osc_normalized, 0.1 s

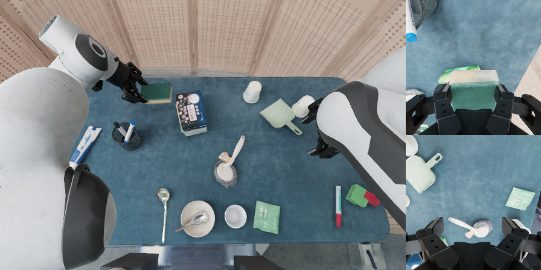R 449 -313 291, -1 13 -99, -100 -5 1, 85. L 651 194 180, 2 -48 -88, 100 7 -2, 57. Camera 230 -18 856, 36 0 -93, 2 -100 1

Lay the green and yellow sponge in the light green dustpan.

[0.019, 0.166, -0.015, 0.035, 0.005, 0.001, -1.00, -0.125, -0.119, 0.028, -0.002, -0.002, -0.013, 0.61]
